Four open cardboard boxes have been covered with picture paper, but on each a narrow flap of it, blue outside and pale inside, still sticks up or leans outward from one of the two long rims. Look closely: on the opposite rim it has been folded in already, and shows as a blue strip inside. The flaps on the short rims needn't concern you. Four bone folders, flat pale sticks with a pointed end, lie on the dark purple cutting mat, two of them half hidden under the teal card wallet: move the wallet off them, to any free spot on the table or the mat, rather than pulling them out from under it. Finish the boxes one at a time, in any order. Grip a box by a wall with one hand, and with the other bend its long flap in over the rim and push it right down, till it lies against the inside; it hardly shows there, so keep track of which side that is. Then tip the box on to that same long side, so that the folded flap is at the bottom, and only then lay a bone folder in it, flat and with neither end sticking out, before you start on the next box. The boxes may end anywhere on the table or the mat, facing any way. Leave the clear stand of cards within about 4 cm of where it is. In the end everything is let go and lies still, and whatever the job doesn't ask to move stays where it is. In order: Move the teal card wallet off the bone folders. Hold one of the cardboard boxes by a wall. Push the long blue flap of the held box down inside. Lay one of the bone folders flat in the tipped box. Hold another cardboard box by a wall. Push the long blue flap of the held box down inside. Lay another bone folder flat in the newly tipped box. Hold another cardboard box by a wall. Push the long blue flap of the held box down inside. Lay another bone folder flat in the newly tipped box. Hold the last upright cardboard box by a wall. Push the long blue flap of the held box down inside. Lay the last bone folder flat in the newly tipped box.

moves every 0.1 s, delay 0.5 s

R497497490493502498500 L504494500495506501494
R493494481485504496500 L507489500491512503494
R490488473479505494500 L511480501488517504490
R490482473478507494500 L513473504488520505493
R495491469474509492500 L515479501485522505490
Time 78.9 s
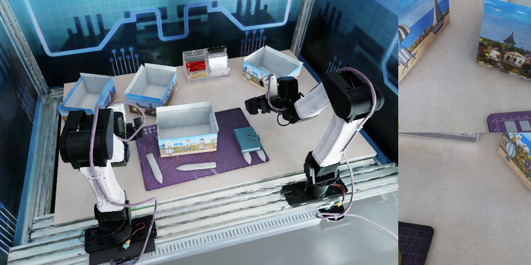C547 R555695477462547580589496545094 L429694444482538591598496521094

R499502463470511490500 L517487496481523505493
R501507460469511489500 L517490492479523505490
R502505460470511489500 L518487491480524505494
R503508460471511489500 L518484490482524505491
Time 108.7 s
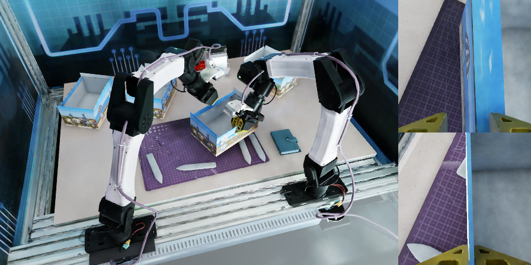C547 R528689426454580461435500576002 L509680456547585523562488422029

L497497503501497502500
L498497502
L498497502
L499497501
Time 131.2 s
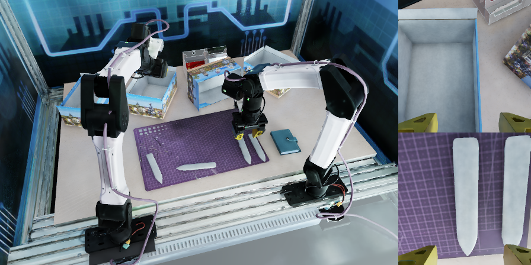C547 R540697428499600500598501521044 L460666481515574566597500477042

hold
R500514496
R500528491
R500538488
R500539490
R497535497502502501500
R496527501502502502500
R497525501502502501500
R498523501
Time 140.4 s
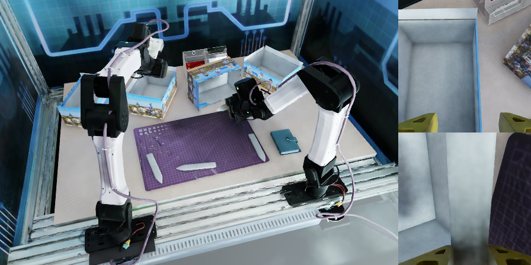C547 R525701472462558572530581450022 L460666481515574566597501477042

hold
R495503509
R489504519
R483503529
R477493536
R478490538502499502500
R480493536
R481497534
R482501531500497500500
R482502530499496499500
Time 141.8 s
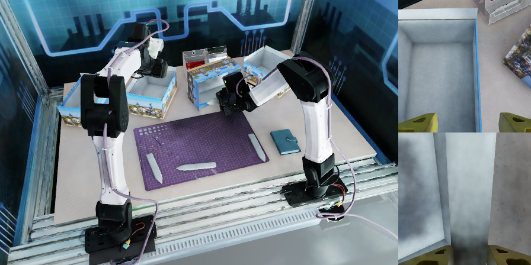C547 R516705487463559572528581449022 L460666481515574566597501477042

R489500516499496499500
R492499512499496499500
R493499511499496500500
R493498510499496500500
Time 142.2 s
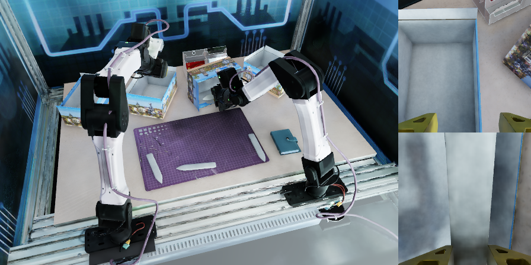C547 R512706494464558573528581449022 L460666481515574566597501477042

R491499512499496500500
R491499511500495500500
R491498512500495500500
R493498509500496500500
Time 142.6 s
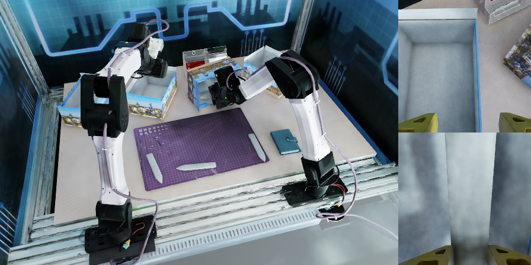C547 R510707497464559572528581449022 L460666481515574566597501477042

R494496508500496500500
R495495506500496500500
R495495505500496500500
R495496505499496500500
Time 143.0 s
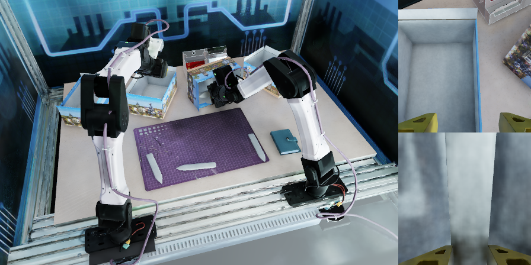C547 R509708500464559572529581449022 L460666481515574566597501477042

R495496505499496500500
R496497504500497500500
R498499501
R499502499
hold
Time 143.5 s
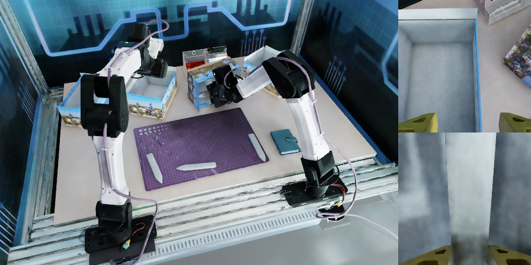C547 R508708501463559572529581449022 L460666481515574566597501477042

hold
hold
R500498501
R500498501
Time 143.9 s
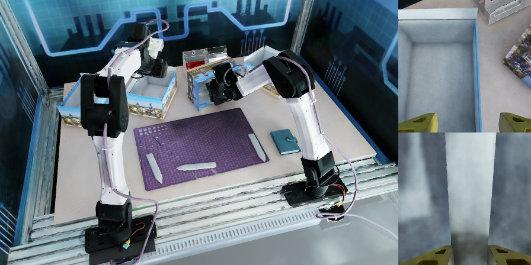C547 R507707502462559571530581450022 L460666481515574566597501477042

R500498501
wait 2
R500498501500500500514
R500499501500500500513
R500499500500500500508
hold
R501502499
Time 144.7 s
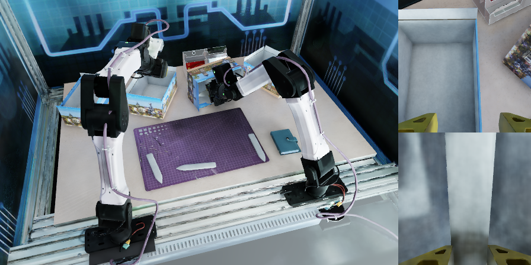C547 R507708502462559571531580449022 L460666481515574566597501477042

R501502499
R501502499
R501502499
R501502499
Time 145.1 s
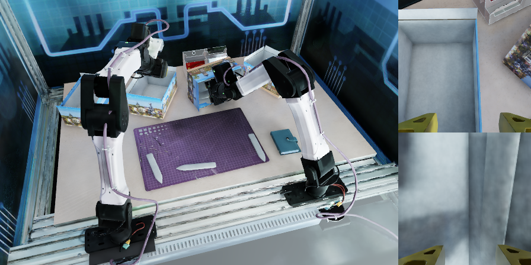C547 R507707502461559571530581450034 L460666481515574566597501477042

R501502499
R501502499
R501502499
R501502499
R501502499
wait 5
R503498494 L505513506498500500500
R506494488 L510526512497500501500
R509492484 L514537517495500501500
R512482478 L515549523494499501500
R514477473 L519553526494499501500
R513471472 L520549525496499501500
R513465470503500503500 L517542525
R515463468504500503500 L514539525500499501500
R515466467503500503500 L512536524
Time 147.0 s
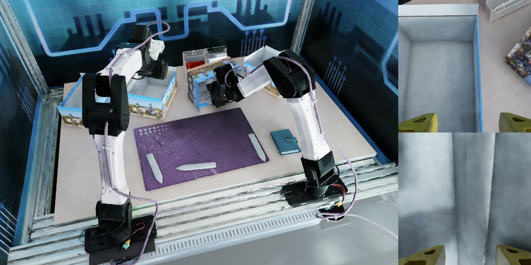C547 R509709499462561570532579448033 L460671482515575564597500477042

R513470468503501503500 L510535523
R510474470503501503500 L510533519
R509478472502501502500 L509529518
R508480477 L509525516
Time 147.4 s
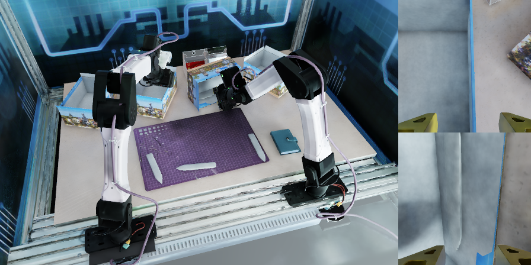C547 R516705490463562569533578447033 L464685487514580559597500477042

R507481481502502502500 L508523515
R505484486502502502500 L508520512
R503488490502502502500 L508517510
R501489494502503502500 L508515508
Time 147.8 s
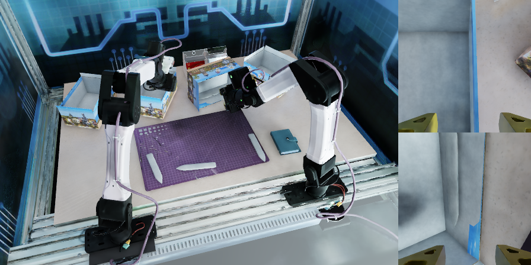C547 R521699481462561569533579448033 L465693491513580559597500477042

R500490495502503502500 L508514507499499500494
R500489496502503502500 L507515507499499500494
R500489496502502502500 L507516506499499500488
R500490497502502501500 L505517502498500500488
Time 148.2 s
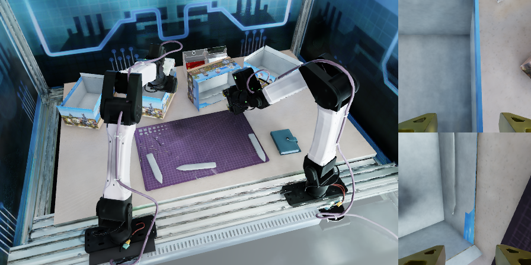C547 R524696477461561569533579448033 L466695493513579559597501477042

R501493499 L503512501498500500488
R501498499 L501504501500500500488
L500498502501500500488
L500496502501500500489
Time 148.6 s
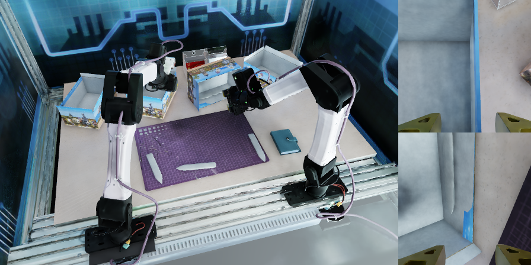C547 R524696476461561569532579448033 L467696495513579560597501478035

L500497501501500500492
L500497501501500500494
L500498500500500500495
L498499500
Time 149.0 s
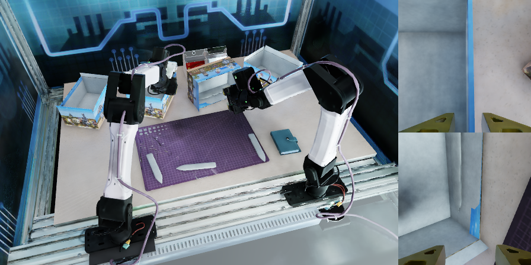C547 R524694475461559571530580449033 L468700495513580558597500478017

L498498500
L498499500
L499495500500500500504
L499492500
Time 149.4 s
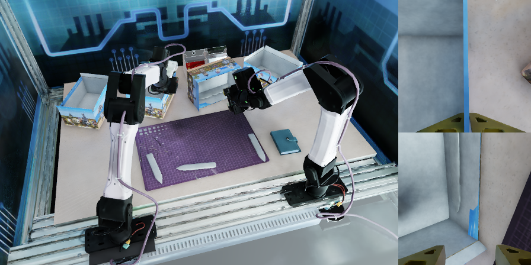C547 R524694475462560571530580449033 L468700495513580559597500478002

L499489500
L499488499
L499487498
L499488497
L499489497
L499490498
L499491498
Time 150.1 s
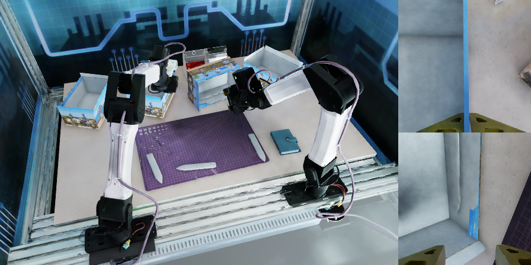C547 R524694475462560571530580449033 L468698496513579559597500478002

L499490499
L500491499
L500491499
L500492499
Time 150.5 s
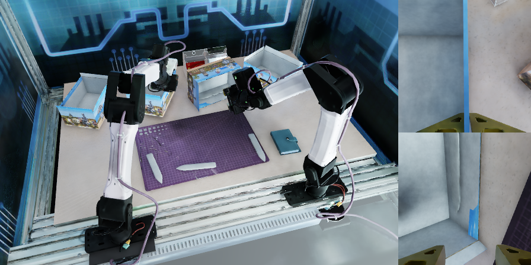C547 R524694475462560571530580449033 L468697496513580559597500478002

L500492499
L500491500
L500491500
L500492500
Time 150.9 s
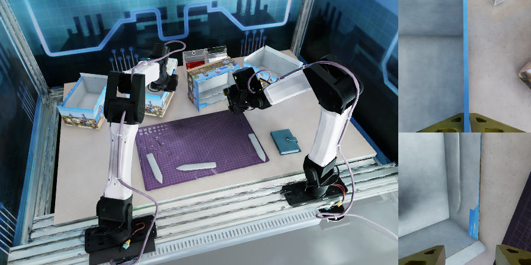C547 R524694475462560571530580449033 L468697495513580558597500478002

L501492500
L501492500
L501493500
L500493500
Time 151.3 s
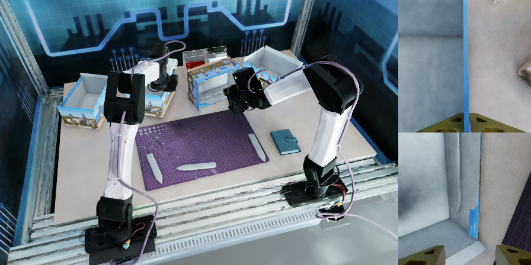C547 R524694475462560571530580449033 L468697495513581558597500478002

L500494500
L500498500
hold
L501503500
L500503500
L500503500
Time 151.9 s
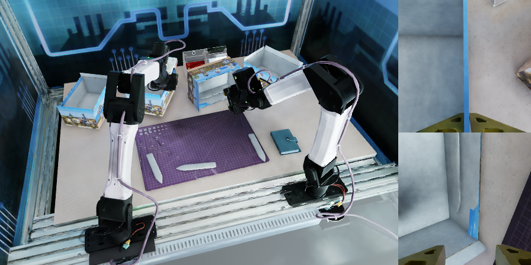C547 R524694475462560571530580449033 L468695495513580559597500478002

L500503500
L500503500
L500503500
L500503500
L500503500
R499498500502496498500 L499491491500503500500
R498496499503491496500 L498478483500506500500
R498494499505487494500 L497467474500509501500
R498495499504489495500 L498470477500509500500
R499496499504487494495 L496478470499512500500
R500496500505485493495 L493492461497516501500
R501496500505485492500 L493503455495517501500
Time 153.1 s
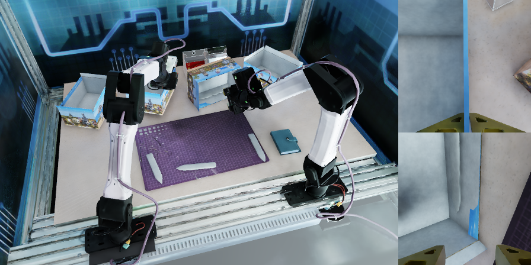C547 R524694475462560571531580449033 L468694495513580559597500477002

R501494501506483491500 L494504453496520501500
R500494500506482491500 L497503453498522500500
R500493501506483492500 L499503456499521500500
R499491502506482492495 L500503456499523499500
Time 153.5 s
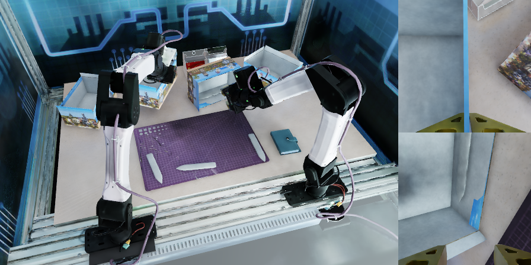C547 R522692474456558568540581457030 L468682489518577561595502469002

R497488502507481492495 L502504454499524499500
R497486504507483493500 L502506458499522499500
R495482505509482493500 L503507455498523499500
R495479506509480493500 L504507452498525498500
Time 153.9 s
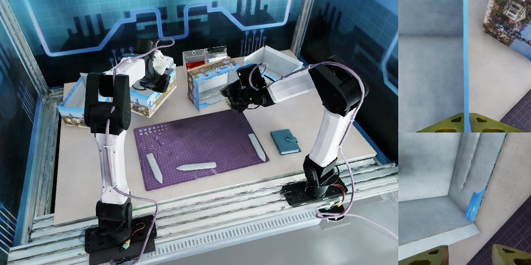C547 R522691473451559564552579467029 L465682475526580554589502454002

R496481506508483495500 L504508458497522498500
R496481506509481494495 L505508454497524498500
R496481504509479493495 L507509451497526498500
R496483505508483495500 L506509457496521497500
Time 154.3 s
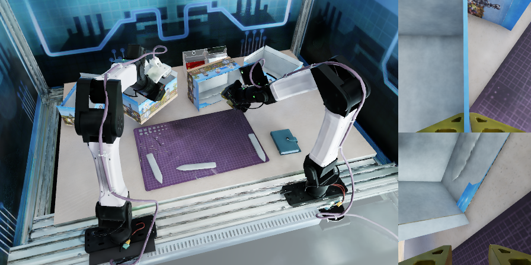C547 R522691472446562558563575479024 L464681463535580549579503439002

R496482505508482494500 L508509455495523497500
R496484503508480493500 L509509453495525497500
R496482503509477491495 L512510447495529497500
R496482503510475491495 L513510443494530496500
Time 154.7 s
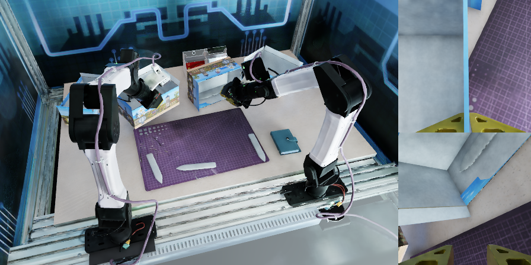C547 R521688471442562552570571494021 L463681453542580542565505424002

R497486501509474490495 L516510444494531495500
R498490500508474489500 L518510445493531495500
R498493499507474489500 L521510447493531495500
R498497499506474488500 L524509448492531495500
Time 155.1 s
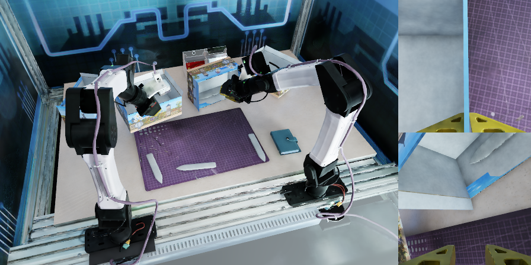C547 R520685471438564546575565511019 L464682443548581533548507413002

R498500499505474488495 L529509450492532495500
R499501498505474488495 L534510451491532495500
R499501497505474488500 L536515457490530494500
R498501497505474488500 L537521462489528495500
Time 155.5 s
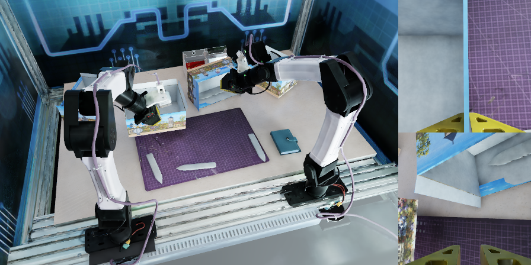C547 R519678471434565538575556535013 L466683432554582519523508403002

R494503495505474488500 L527520470488519495500
R490505493504474488500 L517515476488511495500
R483508489504474488500 L507508481489504495500
R476510486504473488500 L506507482488502495500
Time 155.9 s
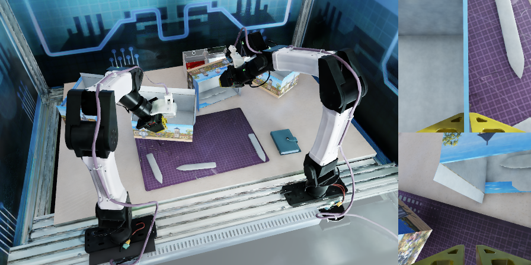C547 R518674471434570528570543556008 L473684423555583504493510401002

R469513483504473488500 L505507482488502495500
R468515484505474487500 L506507482487502495500
R470516487505477487500 L505506483488501496500
R474517490505480487500 L503504486491500497500
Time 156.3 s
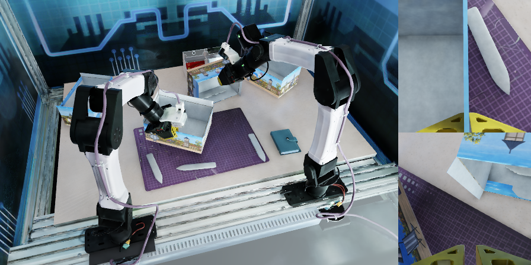C547 R516672471437575520560530574007 L480687419554584494474510404002

R481516493504484488500 L502501490494500498500
R490518492502490491500 L501501493496500499500
R496518492500495493500 L500502495
R499518492499498495500 L499503497
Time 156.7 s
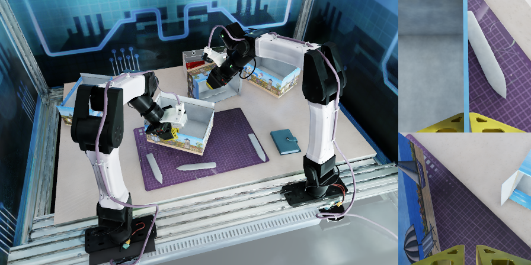C547 R505672465440580509540520589007 L480689417556582489472506404002

R500519492498499495500 L499503499
R500518492498499496500 L499502500
R498512494
R498509495
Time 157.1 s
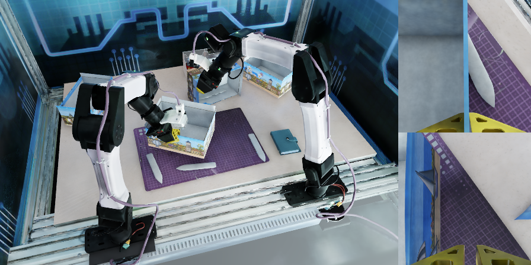C547 R498673461445583505527512595007 L481688415558580485472502404002

R497506496
R497502499
R497498502502502502500
R497496504502502502500
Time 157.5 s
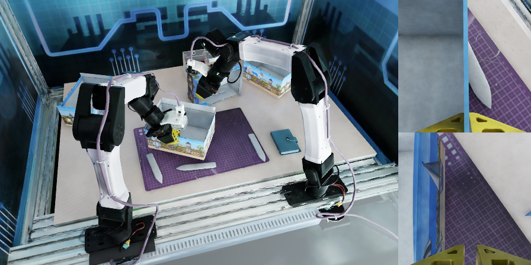C547 R498677458448586502526513596007 L481689414558580483472500404002

R497496504502502502500
R497497504
R497497504
R498497503
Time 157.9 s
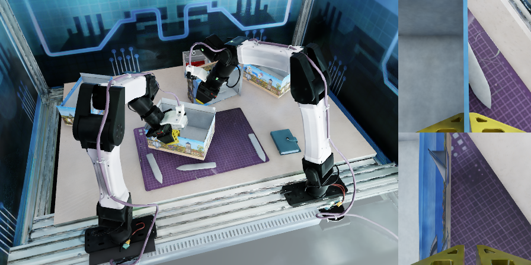C547 R498680455450587500525514596007 L481689414558580483472500404002

R499498502
hold
hold
hold
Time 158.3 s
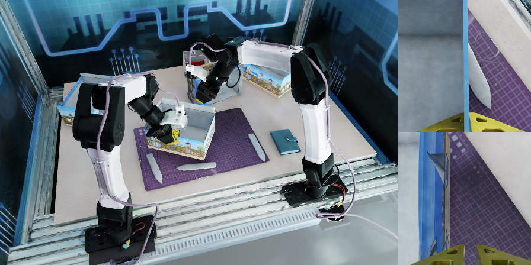C547 R497680456450586502525513596007 L481689414558580483472500404002

hold
R501500499
R502500498499500499500
R502500498499500499540
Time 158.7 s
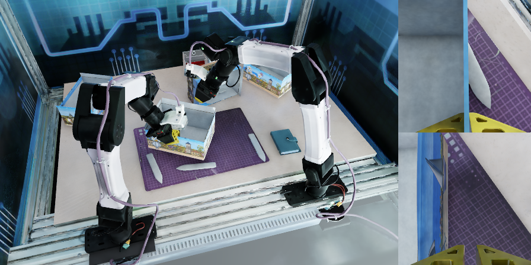C547 R497679456449586503526512596007 L481689414558580483472500404002

R502499498499500499540
R501499498499500499540
R501501496498499499540 L501499503
R501501496498499499536 L501499503
R501501496497499499517 L501499503
R501501496 L501499502
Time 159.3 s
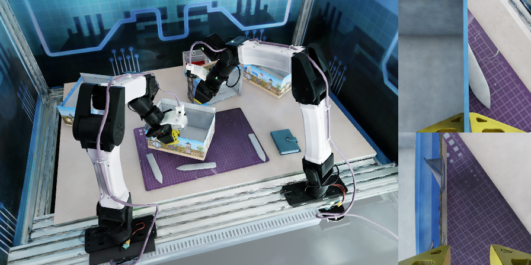C547 R497679457449586504527512596036 L481689414558580483472499404002

R501500497
R500500498
hold
R494498495499499501494
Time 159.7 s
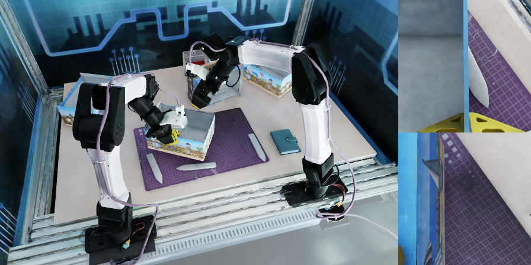C547 R497679457449586504527511596091 L481689414557580483472499404002

R489498491500499502494
R491500491499500501488
R490499491500500501488
R492499494500501501488
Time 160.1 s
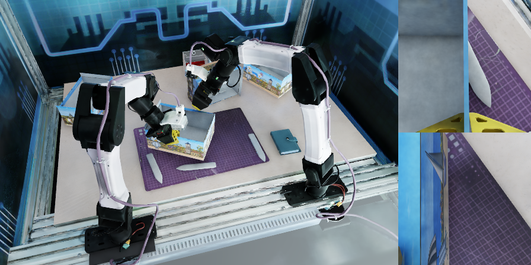C547 R498679456450587503527512596092 L481689414557580484472500404002

R492499495500501501488
R493499497501502501488
R494499498501502501488
R494499499502502501488
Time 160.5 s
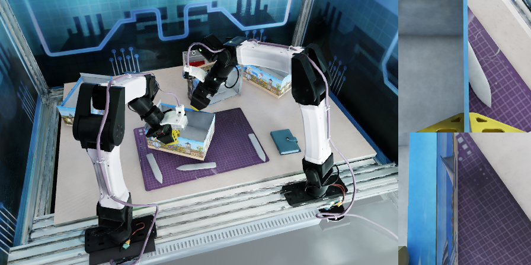C547 R496679453450587501525513596080 L481689414557580484472500404002

R493498498502502501488
R492498498502502501488
R494498501503502501488
R496498504503502501488
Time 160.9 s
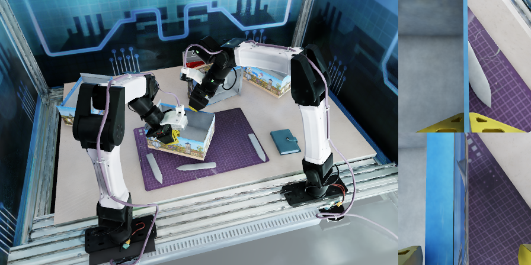C547 R494679450450587500525514596062 L481689414557580484472500404002

R498498507504502501488
R498498507504502501491
R498498507504502501500
R499498508504502501500
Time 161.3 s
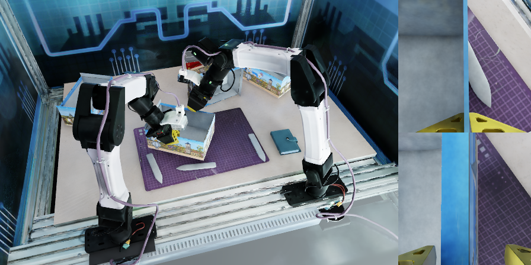C547 R492679448450587499524516596043 L481689414557580484472500404002

R499498509504502501500
R499498508504502501500
R499498507503502501500
R499498507503502501500
